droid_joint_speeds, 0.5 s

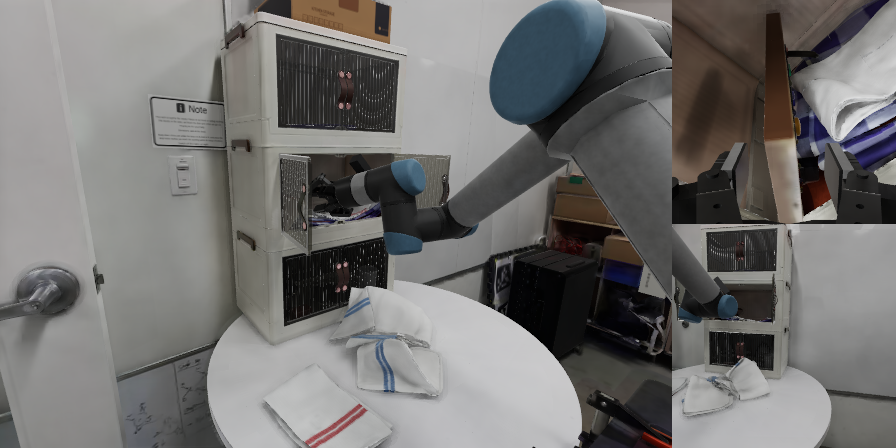R joints -192 -49 88 -201 -63 42, 857 71 394, 92 26 -29, -4 -68 -74, 42. Camera 130 501 538, 80 -55 -23, -57 -82 1

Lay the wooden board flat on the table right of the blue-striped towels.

[0.01, -0.01, 0.03, -0.02, -0.02, -0.10, 0.47]
